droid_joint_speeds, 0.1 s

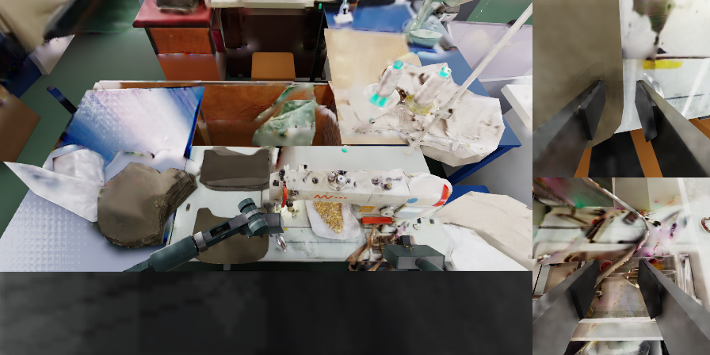R joints -137 73 108 -103 46 28 -27, 315 -483 11, 59 0 -81, 1 -100 0, 38. L joints -90 -105 150 -72 2 75 -60, 347 -7 25, 0 -20 -98, 0 -98 20, 30. Torso joints 259. Base. Camera 112 -1 886, 48 0 -88, 0 -100 0

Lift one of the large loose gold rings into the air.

[-0.06, 0.01, 0.03, -0.10, -0.01, 0.15, 0.09, 0.54, -0.01, 0.01, 0.01, 0.00, -0.01, 0.00, -0.01, 0.63, 0.000, 0.000, 0.000, 0.00]
